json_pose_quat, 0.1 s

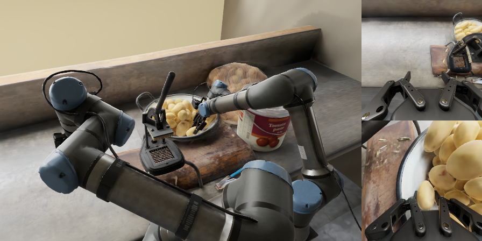R 667 -214 72, -1 52 -85, 95 -25 -17, 50. L 368 369 439, 49 2 -87, 1 -100 -1, 88. Camera -308 346 980, 72 -35 -60, -43 -90 0
{"right": {"position": [0.667, -0.214, 0.072], "rotation": [0.223, -0.775, -0.570, -0.155], "gripper": 0.050}, "left": {"position": [0.368, 0.369, 0.439], "rotation": [0.007, -0.968, -0.005, -0.251], "gripper": 0.088}}

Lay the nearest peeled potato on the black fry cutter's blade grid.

{"right": {"position": [0.667, -0.217, 0.092], "rotation": [0.223, -0.775, -0.570, -0.156], "gripper": 0.009}}
